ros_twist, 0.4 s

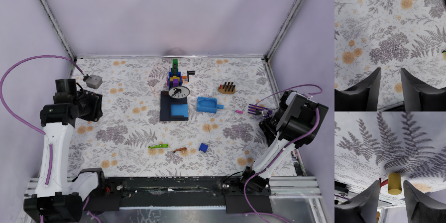R 191 -467 21, -26 11 -96, 37 -91 -21, 37. L 240 292 236, 63 -22 -74, -33 -94 0, 30. Camera -192 20 958, 51 0 -86, -1 -100 0

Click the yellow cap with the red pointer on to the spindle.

right_twist: {linear: {x: 0.001, y: -0.001, z: 0.000}, angular: {x: 0.00, y: 0.00, z: -0.01}}
right_gripper: {position: 0.037}
left_twist: {linear: {x: 0.000, y: 0.000, z: 0.000}, angular: {x: 0.00, y: 0.00, z: 0.00}}
left_gripper: {position: 0.030}
